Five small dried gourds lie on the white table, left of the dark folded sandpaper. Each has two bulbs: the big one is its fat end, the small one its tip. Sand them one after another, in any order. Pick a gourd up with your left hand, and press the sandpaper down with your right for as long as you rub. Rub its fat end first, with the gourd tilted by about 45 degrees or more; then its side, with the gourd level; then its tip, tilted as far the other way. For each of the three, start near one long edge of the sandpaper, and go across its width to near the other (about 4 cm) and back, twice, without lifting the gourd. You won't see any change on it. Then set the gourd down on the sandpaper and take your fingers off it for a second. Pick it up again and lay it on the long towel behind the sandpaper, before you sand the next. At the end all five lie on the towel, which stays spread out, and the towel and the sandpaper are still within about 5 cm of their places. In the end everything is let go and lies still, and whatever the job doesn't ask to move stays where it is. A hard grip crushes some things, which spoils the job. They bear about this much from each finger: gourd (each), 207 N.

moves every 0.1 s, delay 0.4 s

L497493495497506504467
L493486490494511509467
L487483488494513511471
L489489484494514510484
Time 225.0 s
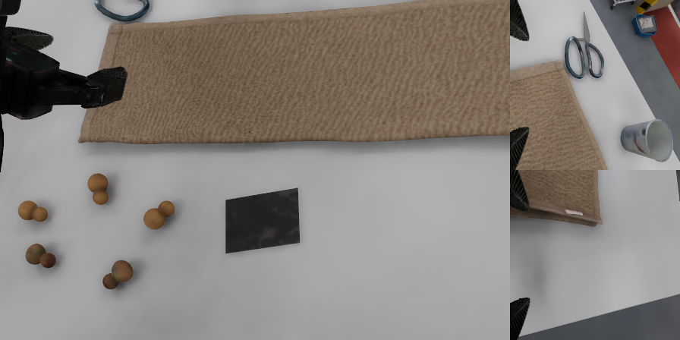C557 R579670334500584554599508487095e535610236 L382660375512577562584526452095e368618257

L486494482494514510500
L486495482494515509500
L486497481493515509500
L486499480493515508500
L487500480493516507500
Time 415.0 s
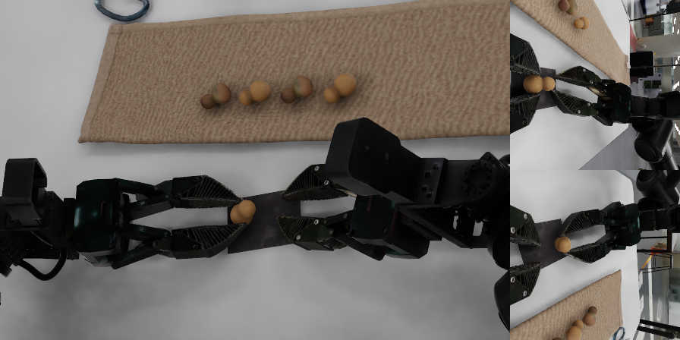C557 R433676323413541527530500595020e524617233 L423673324595530504504501400022e342603259

R502508496 L499502487499505501490
R502508496 L500502482499507501490
R502508496 L500502481499507501490
R502508496 L503503483499506501490
R502508496 L502503485499505501490
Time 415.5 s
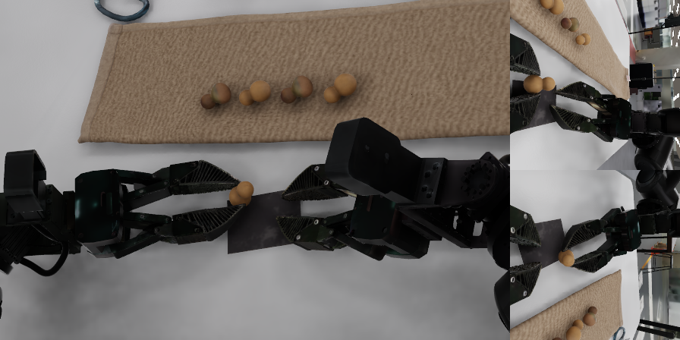C557 R433676323413541527530500595020e524617233 L423673328595530509509502400022e342604260

R502508496 L501502485499505501490
R502508496 L500502489499503501490
R502508496 L501502491499503501490
R502508496 L501502490499503500490
R502508496 L501501489499504500490
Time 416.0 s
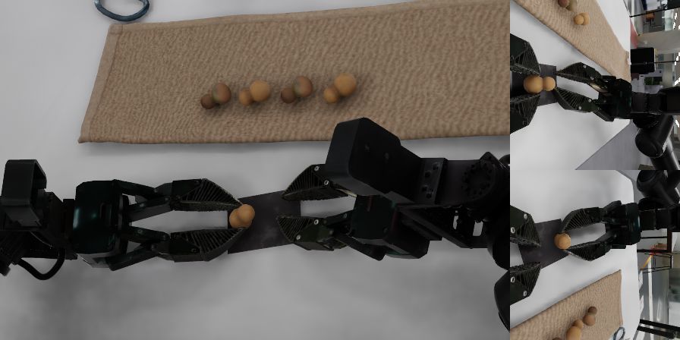C557 R433676323413541527530500595020e524617233 L423673321595531500500502400022e341603259

R502508496 L501500489499504500490
R502508496 L500501492
R502508496 L500501496
R502508496 L500501497
R502508496 L500500497
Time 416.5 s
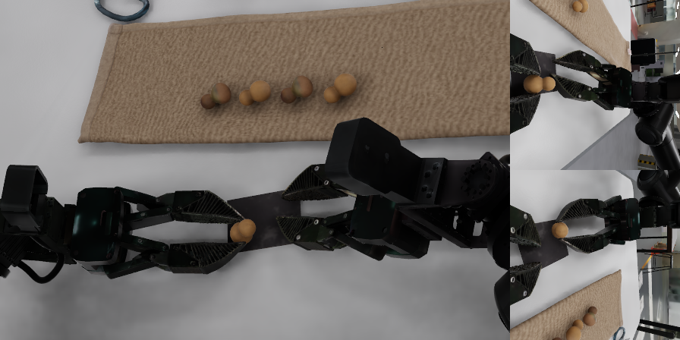C557 R433676323413541527530500595020e524617233 L423673317595531495495500400022e341603259

R502508496 L500501497
R502508496 L500500500
R502508496
R502508496
R502508496
R502508496
R502508496
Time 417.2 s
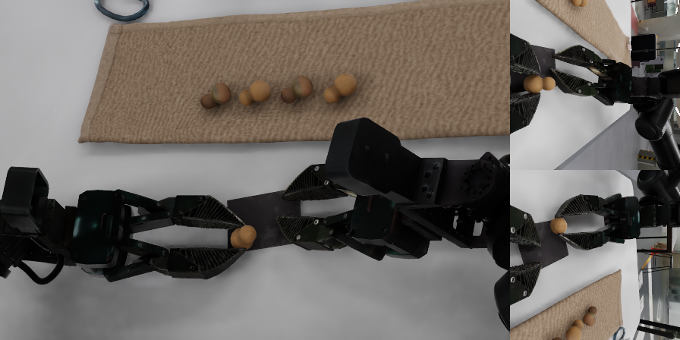C557 R433676323413541527530500595020e524617233 L424673316595531494493500400022e340602259

R502508496
R502508496
R502508496
R502508496
R502508496
R502508496
R502508496 L500496500503501507490
R502508496 L500493501506504514490
R502508496 L499491500507507516490
R502508496 L502489499508507515490
R502508496 L502493499507508515490
R502508496 L502495499506508515490
R502508496 L503496500506508515490
R502508496 L502497499506509515490
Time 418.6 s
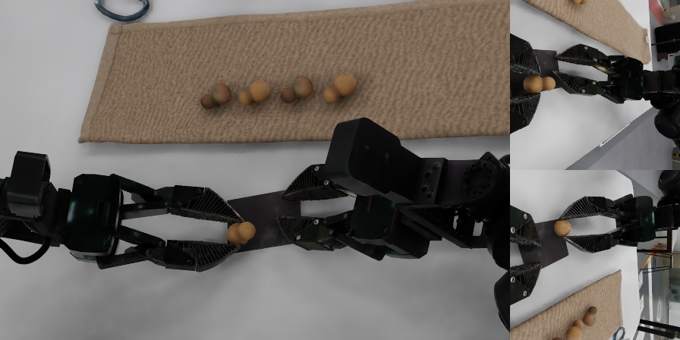C557 R433676323413541527530500595020e524617233 L423672317587549492488506401022e333594261

R502508496 L502497500505510515490
R502508496 L501497500504510515490
R502508496 L503497500504510514490
R502508496 L504499500504511514490
R502508496 L503501500503511514490
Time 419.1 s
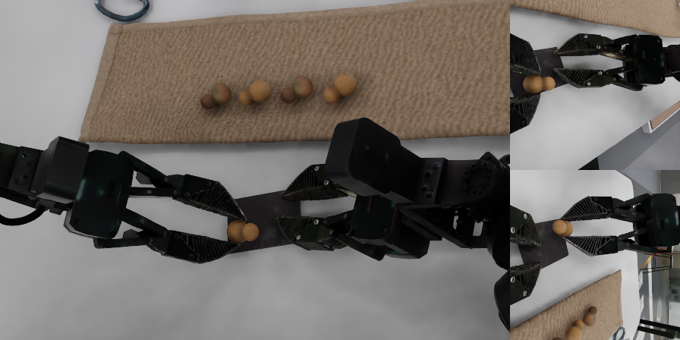C557 R433676323413541527530500595020e524617233 L423672317567573488471511405022e330586265

R502508496 L504503500503511514490
R502508496 L503504500502511514490
R502508496 L503504499501511514490
R502508496 L501502500501506508490
R502508496 L501501500500502502490
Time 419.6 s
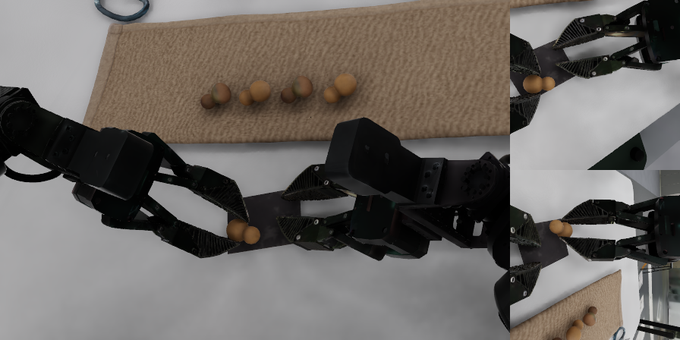C557 R433676323413541527530500595020e524617233 L422673318542590484452507413022e335586273

R502508496
R502508496
R502508496
R502508496
R502508496
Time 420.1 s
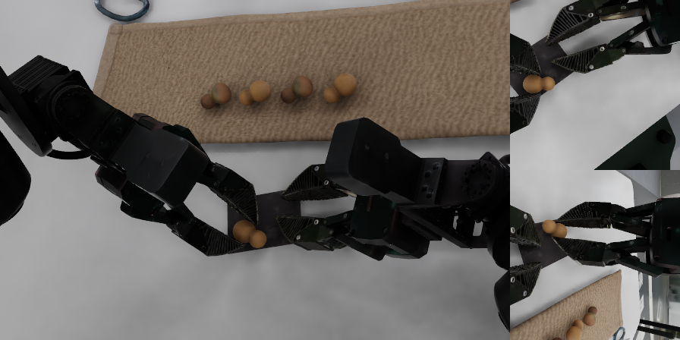C557 R433676323413541527530500595020e524617233 L423674318526595482442501419022e342587278

R502508496
R502508496
R502508496
R502508496 L500502500
R502508496 L501504499
R502508496 L500503499
R502508496 L499502505
R502508496 L498501510
R502508496 L497500514
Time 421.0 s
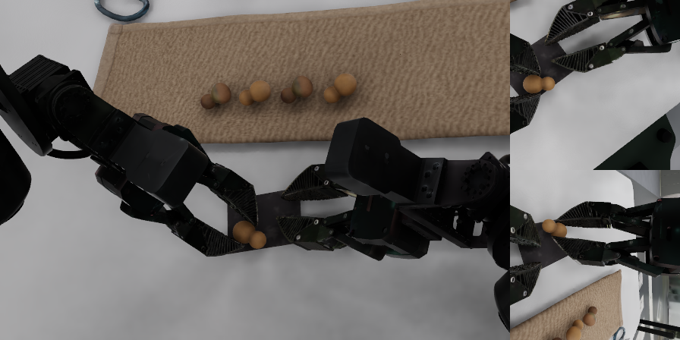C557 R433676323413541527530500595020e524617233 L423674318526595482441500419022e342587279

R502508496 L496498517
R502508496 L494498518502498501490
R502508496 L496498514
R502508496 L499500510
R502508496 L499502510
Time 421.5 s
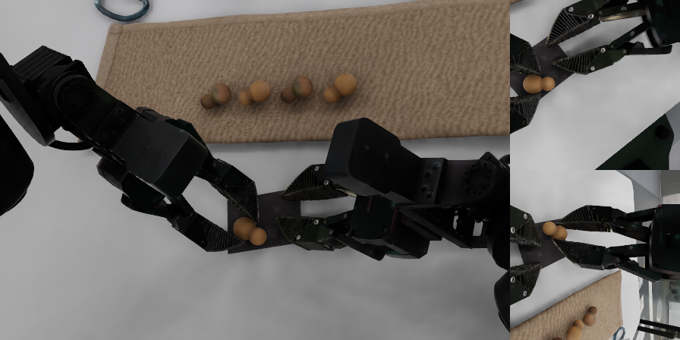C557 R433676323413541527530500595020e524617233 L423674320526595480440499420022e343587280

R502508496 L499503510
R502508496 L499502511
R502508496 L500501503
R502507496 L501500491
R502507496 L502500484
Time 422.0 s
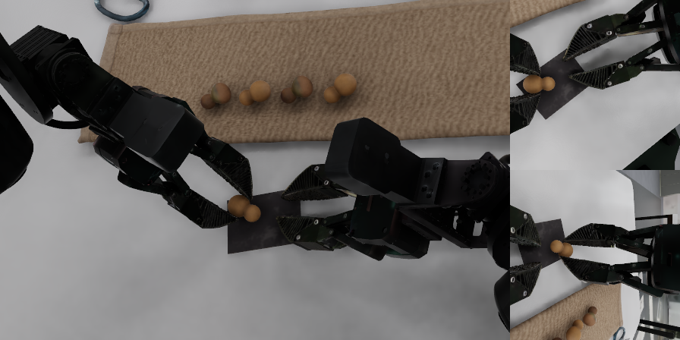C557 R433676323413541527530500595020e524617233 L422674325525595481441499420022e345587281

R502507496 L503501483
R502508496 L503503484
R502508496 L503505483
R502508496 L502503481
R502508496 L503504477
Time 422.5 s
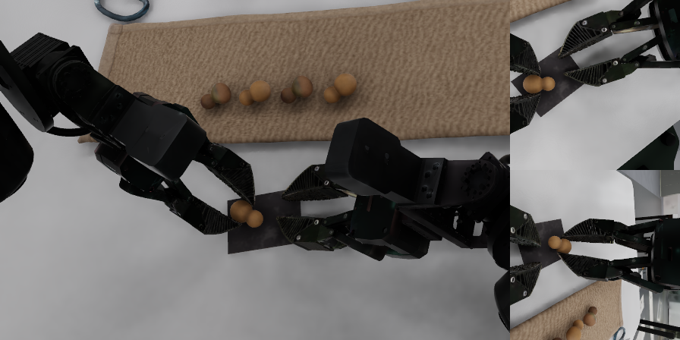C557 R433676323413541527530500596020e524617233 L423674323525595482441500419022e344587280

R502508496 L500503491
R502508496 L497502505
R502508496 L496502511
R502508496 L495501515
R502508496 L494500519
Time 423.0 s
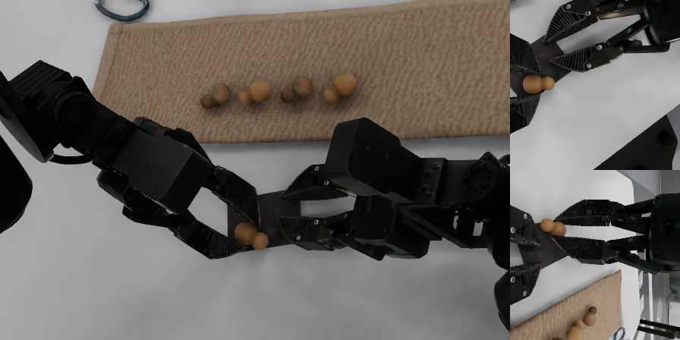C557 R433676323413541527530500596020e524617233 L424674317526595483441502419022e342587278

R502508496 L493498522502498501490
R502508496 L493498518
R502508496 L498500514
R502508496 L499503513
R502508496 L499503512
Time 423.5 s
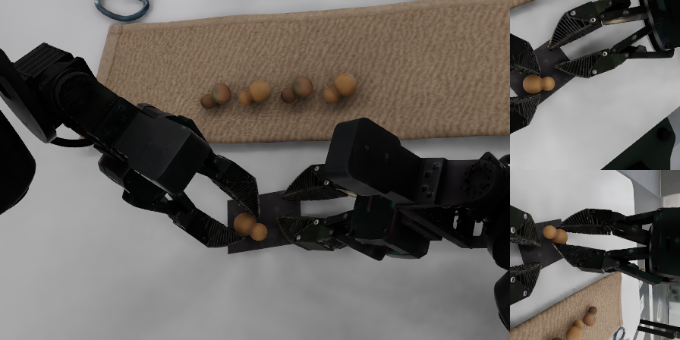C557 R433676323413541527530500596020e524617233 L423674321525595481440500420022e344587280

R502508496 L500502502
R502508496 L501500494502498500490
R502508496 L501499487
R502508496 L502500484
R502508496 L502502486
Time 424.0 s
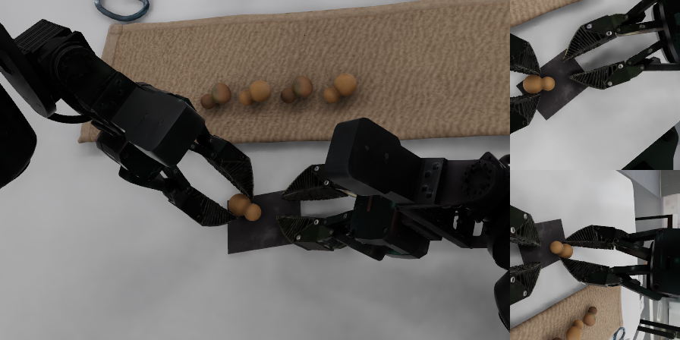C557 R433676323413541527530500596020e524617233 L422674326525595480440499420022e346587282

R502508496 L502504488
R502508496 L502504490
R502508496 L501504491
R502508496 L501503489
R502508496 L501502487
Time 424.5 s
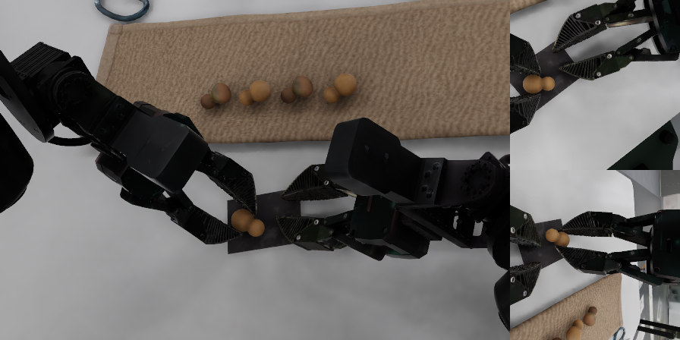C557 R433676323413541527530500596020e524617233 L423674321525595482441500419022e343587280

R502508496 L501502486
R502508496 L501503488
R502508496 L501504492
R502508496 L500504494
R502508496 L500504494
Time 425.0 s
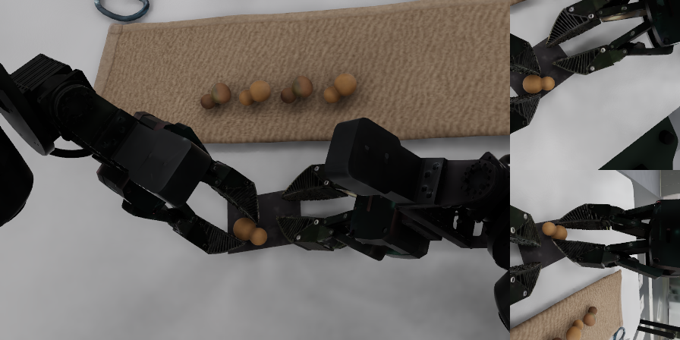C557 R433676323413541527530500596020e524617233 L423674318525595483441501419022e342587279

R502508496 L500503494
R502508496 L499502495
R502508496 L500500500500500500490
R502508496
R502508496
R502508496
R502508496
R502508496
R502508496
R502508496
R502508496
R502508496
R502508496
R502508496
R502508496 L500497500503507497490
R502508496 L500494500505514493490
R502508496 L497493502507515493490
R502508496 L497494504508514493490
R502508496 L498496503508515493490
R502508496 L497499503508515493490
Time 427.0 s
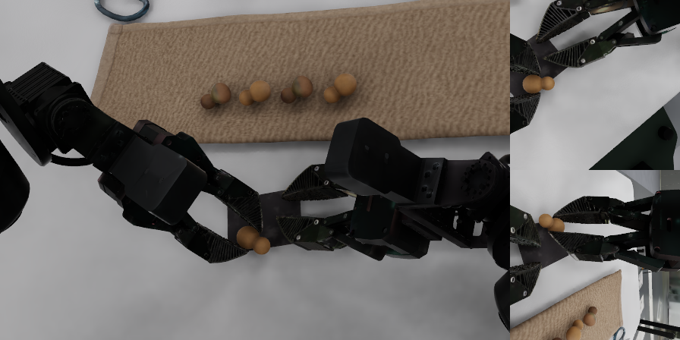C557 R433676323413541527530500596020e524617233 L425674316528595483435505424022e341587278

R502508496 L498499504508514493490
R502508496 L497500504508514494490
R502508496 L497500503509514494490
R502508496 L497499503509514493490
R502508496 L497499503509515494490
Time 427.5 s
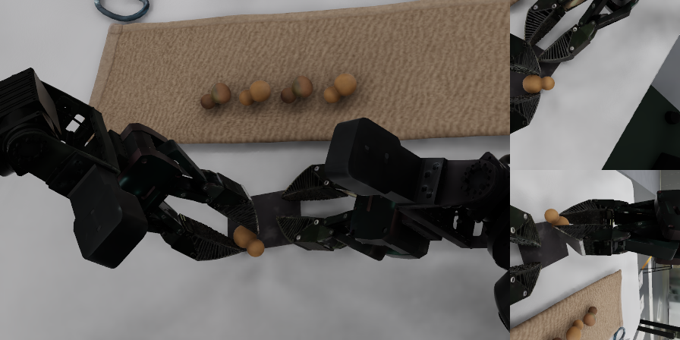C557 R433676323413541527530500596020e524617233 L425672316537592486419525448022e336584276

R502508496 L497499504510514494490
R502508496 L499499504511514494490
R502508496 L497499503510514494490
R502508496 L498497504511513494490
R502508496 L498497505511513494490
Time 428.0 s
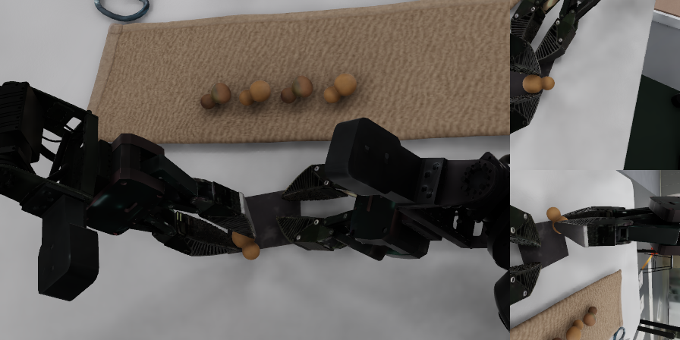C557 R433676323413541527530500596020e524617233 L425672316546588488412542477022e336582276

R502508496 L499496503511514494490
R502508496 L498497504512513495490
R502508496 L498497504512513495490
R502508496 L499497502512513494490
R502508496 L499497501513513494490
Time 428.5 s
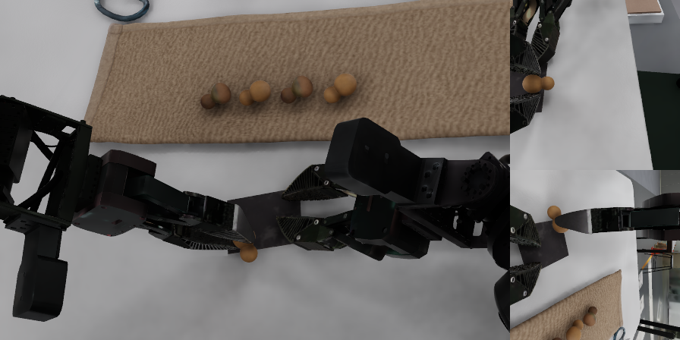C557 R433676323413541527530500596020e524617233 L425672315554583491417555509022e335581276

R502508496 L499497501513513495490
R502508496 L500497502513513495490
R502508496 L500497502513512495490
R502508496 L499498501513512495490
R502508496 L500499500513512495490
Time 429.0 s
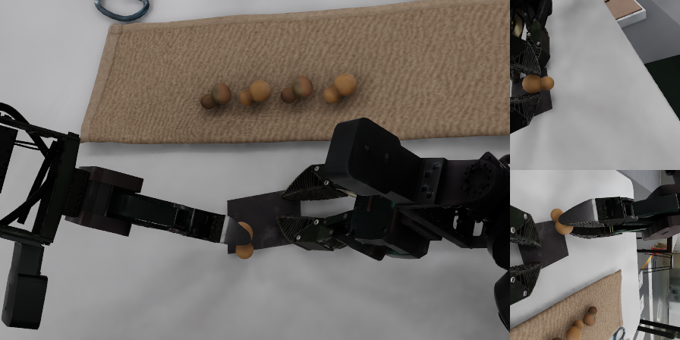C557 R433676323413541527530500596020e524617233 L424671316562578494430558541022e332580274

R502508496 L499499500514512495490
R502508496 L499498499514512495490
R502508496 L499499499514511496490
R502508496 L500499500514511496490
R502508496 L500499499514511495490
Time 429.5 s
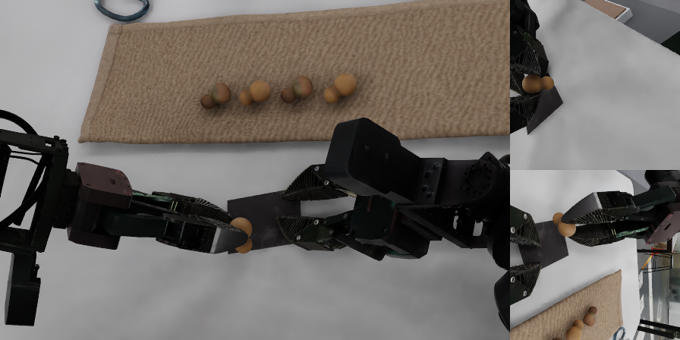C557 R433676323413541527530500596020e524617233 L425669317569572497449552569022e329578271

R502508496 L499499500514510495490
R502508496 L498501500514510496490
R502508496 L498502501515510496490
R502508496 L498504500515510496490
R502508496 L497507500515509496490
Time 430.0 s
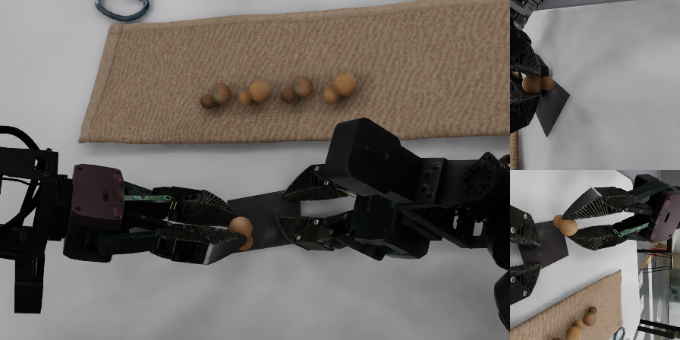C557 R433676323413541527530500596020e524617233 L425668317576565500470535589022e326578267

R502508496 L499507500514508497490
R502508496 L500508499512507497490
R502508496 L500505501510506497490
R502508496 L498504501505502499490
R502508496 L498503501
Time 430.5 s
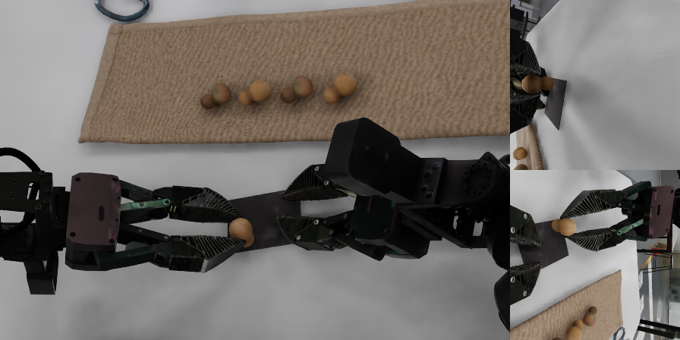C557 R433676323413541527530500596020e524617233 L425670317582557502490510599022e326580264

R502508496 L498502501
R502508496 L498502501
R502508496 L498502500
R502508496 L498502500
R502508496 L498502500
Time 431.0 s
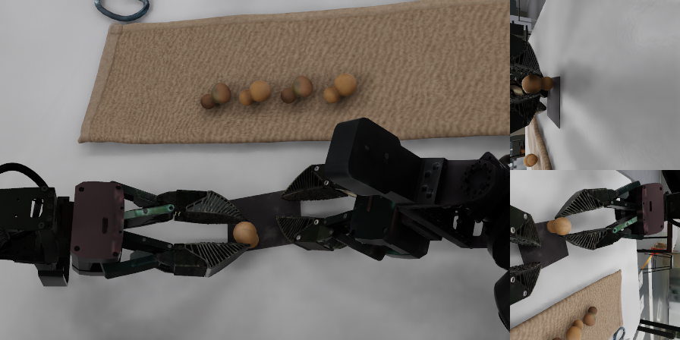C557 R433676323413541527530500596020e524617233 L426671317584554503496500600022e327583264

R502508496 L498502500
R502508496 L496501507501499501490
R502508496 L495500514501497500490
R502508496 L493500518502496500490
R502508496 L491500520503496500490
R502508496 L491500520503496500490
R502508496 L493500519502495500490
R502508496 L494499518502495500490
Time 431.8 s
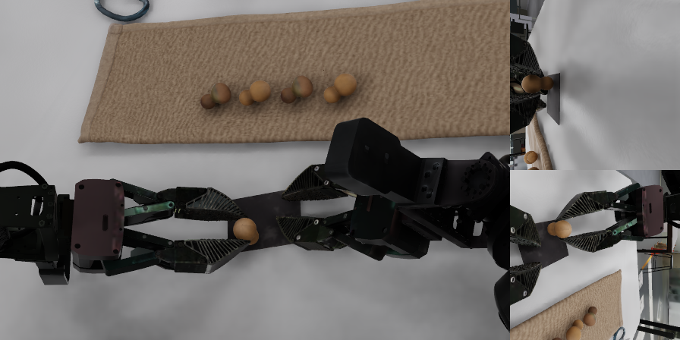C557 R433676323413541527530500596020e524617233 L425671318585553505495499600022e327583264

R502508496 L495499517502496500490
R502508496 L500500504501500500490
R502508496 L502500492499503501490
R502508496 L503499486498504501490
R502508496 L505500483498504500490
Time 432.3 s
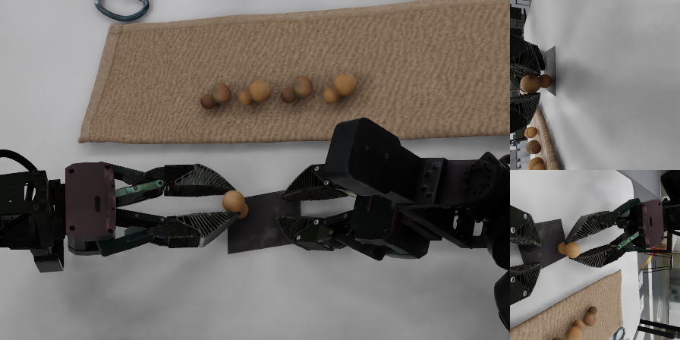C557 R433676323413541527530500596020e524617233 L422671326584553512488496599022e328583264

R502508496 L505500483498504500490
R502508496 L506501482498504500490
R502508496 L505500482498504500490
R502508496 L504499481497504500490
R502508496 L502500495499501500490
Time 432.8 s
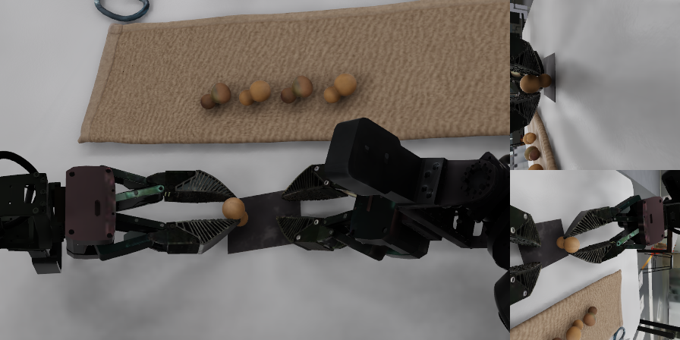C557 R433676323413541527530500596020e524617233 L422671323583554509492497600021e327583264

R502508496 L501501510501498499490
R502508496 L500501516502497499490
R502508496 L496500519503496500490
R502508496 L493499521503495500490
R502508496 L493498520502495500490
